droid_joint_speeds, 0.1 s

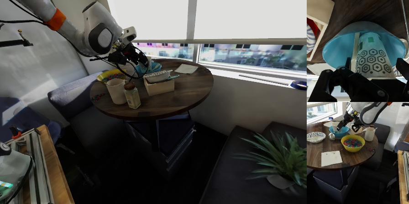R joints -6 18 5 -124 -13 179 9, 701 2 84, 57 0 -82, -1 100 0, 89. Camera 278 -525 301, 53 59 -60, 68 -72 -11

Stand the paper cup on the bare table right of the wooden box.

[0.01, 0.11, 0.00, 0.16, 0.01, -0.04, 0.00, 0.00]
